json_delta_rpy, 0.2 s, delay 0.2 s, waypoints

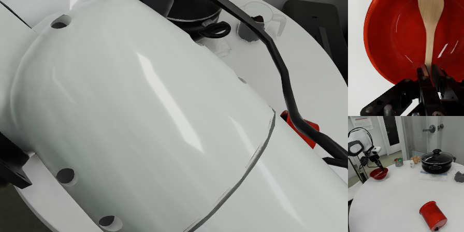R 576 276 60, 25 -4 -97, 20 98 1, 9. Camera 1 197 862, 55 -18 -81, -10 -98 15

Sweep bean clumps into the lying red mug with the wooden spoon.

{"arm": {"position": {"x": 5.1, "y": 1.4, "z": -7.4}, "rotation": {"roll": -0.1, "pitch": -1.0, "yaw": -0.2}, "grip": 0.00}}
